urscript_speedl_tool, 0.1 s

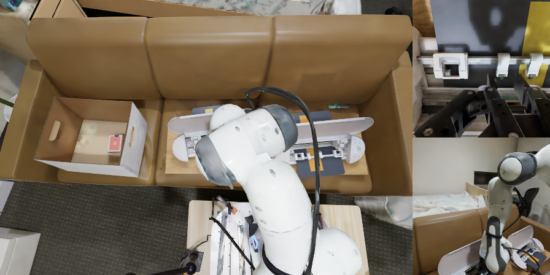R 36 1102 267, -1 98 18, -99 1 -12, 29. Camera 1242, -4 96 26, 100 4 0

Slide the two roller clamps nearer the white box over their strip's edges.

speedl(in_tool([0.004, 0.000, 0.064, 0.00, 0.00, 0.00]), a=5)
rq_move(172)
